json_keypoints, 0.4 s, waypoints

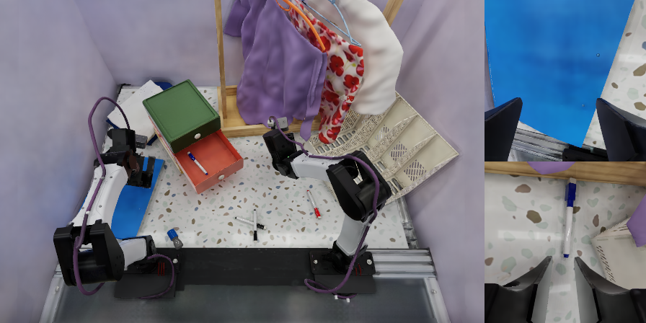R 395 -161 51, 79 -21 -57, 0 -94 35, 28. L 236 380 109, 36 28 -89, 0 -96 -30, 86. Camera -167 11 968, 49 0 -87, 0 -100 0
{"right": {"points": [300.3, -135.1, 120.0, 395.3, -138.3, 42.8, 395.4, -183.3, 59.8]}, "left": {"points": [192.6, 346.7, 215.9, 236.1, 329.1, 93.4, 236.2, 430.3, 124.8]}}

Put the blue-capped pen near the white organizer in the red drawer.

{"right": {"points": [322.7, -144.4, 96.5, 419.1, -154.4, 21.7, 416.6, -199.2, 40.2]}, "left": {"points": [192.7, 346.8, 216.0, 236.1, 328.7, 93.3, 236.3, 430.7, 124.8]}}
